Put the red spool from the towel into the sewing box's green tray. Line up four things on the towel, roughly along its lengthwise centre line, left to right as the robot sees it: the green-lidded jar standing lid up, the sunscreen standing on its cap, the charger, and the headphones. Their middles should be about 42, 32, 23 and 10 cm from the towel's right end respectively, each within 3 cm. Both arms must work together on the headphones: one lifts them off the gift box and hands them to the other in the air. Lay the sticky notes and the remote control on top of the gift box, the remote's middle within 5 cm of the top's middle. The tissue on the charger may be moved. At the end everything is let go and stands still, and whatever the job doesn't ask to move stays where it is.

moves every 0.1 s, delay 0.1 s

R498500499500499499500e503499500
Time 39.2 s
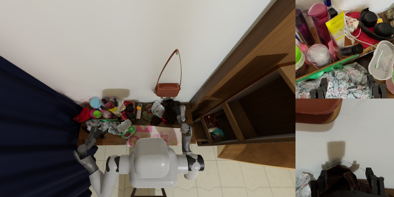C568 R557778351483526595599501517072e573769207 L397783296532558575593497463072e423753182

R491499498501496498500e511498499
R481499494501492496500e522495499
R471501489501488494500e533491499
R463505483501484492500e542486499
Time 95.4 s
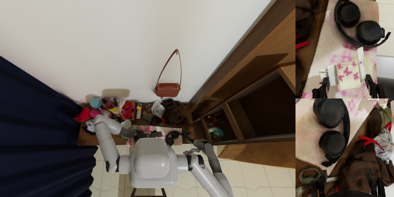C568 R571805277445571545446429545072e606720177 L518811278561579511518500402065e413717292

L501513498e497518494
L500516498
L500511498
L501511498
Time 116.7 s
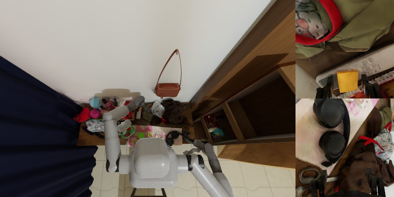C568 R571805277445571545446429545072e606720177 L470827352491599505450500414051e431717299

L499504499
L499504499
L499504500
L500500500
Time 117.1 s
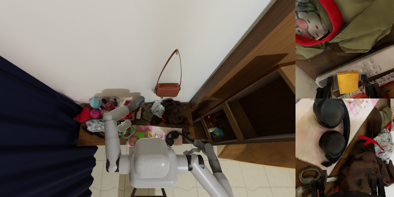C568 R571805277445571545446429545072e606720177 L470827353491599506450500414052e431717299

L500500500
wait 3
L499500499
L500500500500500500494
L500500500500500500494
L500500500500500500488
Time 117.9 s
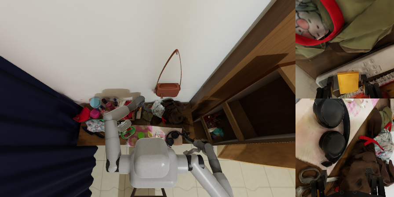C568 R571805277445571545446429545072e606720177 L470827353491599505450500414049e431717299

L500500500500500500488
L500500500500500500488
L500500500500500500488
L500500500500500500488
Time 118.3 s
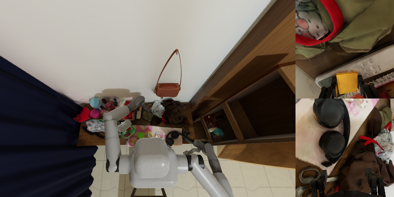C568 R571805277445571545446429545072e606720177 L470827353491599505450500414036e431717299

L500500500500500500488
L500500500500500500494
L500500500500500500494
L500491500500500500494
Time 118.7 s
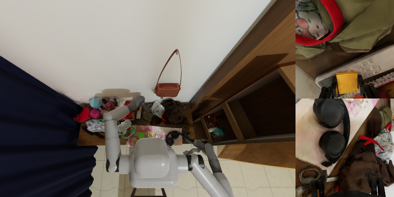C568 R571805277445571545446429545072e606720177 L470827353491599505450500414035e431717299

L500481500500500500504
L499467502
L499458503
L500458504
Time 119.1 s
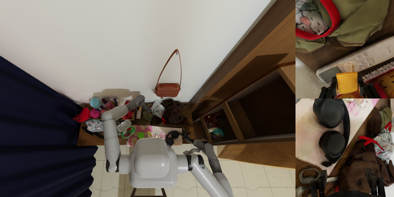C568 R571805277445571545446429545072e606720177 L470819352490599505449499414035e429713299

L500462503
L500477502
L500490503e500490500
L500498501e502494501
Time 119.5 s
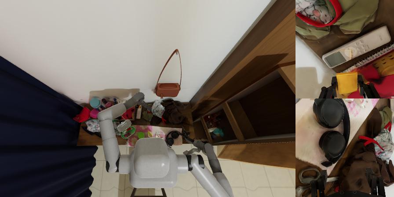C568 R571805277445571545446429545072e606720177 L470808352491599505450500413035e426705299

L499498502
L500498501
hold
hold
hold
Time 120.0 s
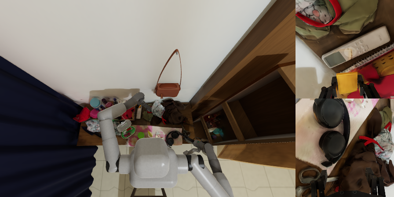C568 R571805277445571545446429545072e606720177 L470808352491599505449500414035e426704299

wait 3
L495501497500504500500
L490501494500507500500
L487501493500507500500
L487500492500508500500
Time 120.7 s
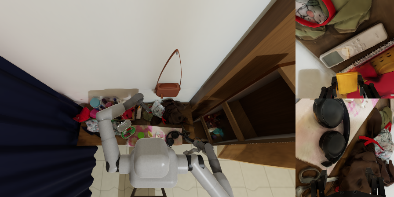C568 R571805277445571545446429545072e606720177 L468808350491599506443500418035e423703297

L487500492500509500500
L486500492500508500500e489488495
L486500492500508500500e490488495
L488500493500507501500
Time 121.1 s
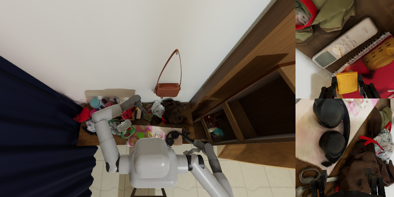C568 R571805277445571545446429545072e606720177 L464808348493599507435501424035e419700296

L488501493500507501500
L488500492500508500500
L486500492500508500500
L486500492500508500500
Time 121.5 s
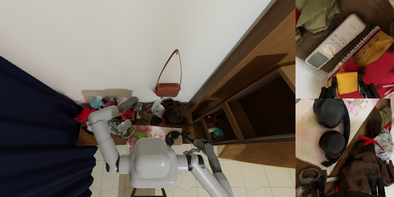C568 R571805277445571545446429545072e606720177 L459808344493599508426500433035e414697293

L489501492499507500500
L489501492499507500500
L488500492500508500500e484503491
L486500492500508500500e481505489
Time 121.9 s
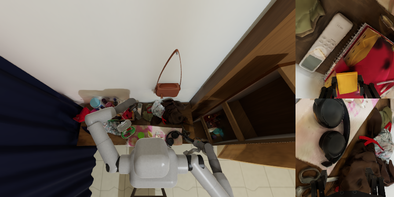C568 R571805277445571545446429545072e606720177 L455807342494599509419500441035e410696291

L488502490499508499500
L491502491499507500500
L489501491500506500500
L488500492500508500500
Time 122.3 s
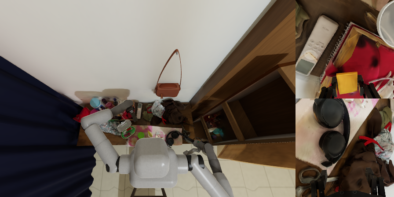C568 R571805277445571545446429545072e606720177 L450808339495599509413500450035e404697287

L486501491500508500500
L487501491500508500500e484506487
L489501492499507500500e485509488
L491502491499506499500
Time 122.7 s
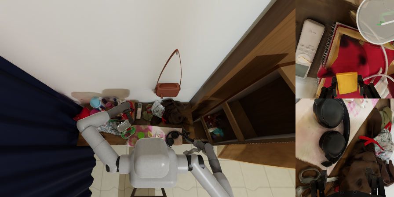C568 R571805277445571545446429545072e606720177 L445807336496599510408500462035e398696282

L490502491500508500500
L487502490499508500500
L487501491499508500500
L490501494500506500500e489506489
